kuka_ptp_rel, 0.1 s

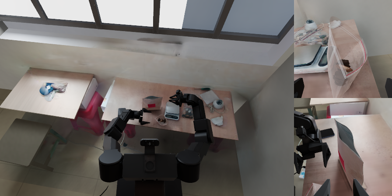R joints -47 30 21 -64 -69 65 58, 541 -173 287, 27 87 -40, 95 -30 0, 25. L joints 47 -11 -53 36 -22 -59 64, 477 -5 86, -11 -99 -5, -98 12 -15, 94. Camera -158 6 1367, 55 1 -84, 1 -100 -1

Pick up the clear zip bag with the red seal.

R: GRIP(26.0)
L: PTP_REL {A1 0.38, A2 2.13, A3 -0.87, A4 -3.03, A5 -0.53, A6 1.33, A7 0.57}
